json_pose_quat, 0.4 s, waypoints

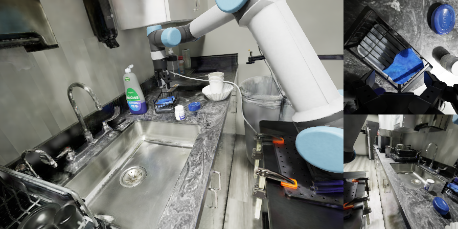R 677 -285 288, 0 0 -100, -78 62 0, 85. Camera 284 524 574, 37 -81 -46, -93 -35 -15
{"arm": {"position": [0.677, -0.285, 0.288], "rotation": [0.001, -0.434, 0.901, -0.001], "gripper": 0.085}}

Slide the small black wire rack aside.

{"arm": {"position": [0.684, -0.298, 0.270], "rotation": [0.000, -0.405, 0.914, 0.000]}}
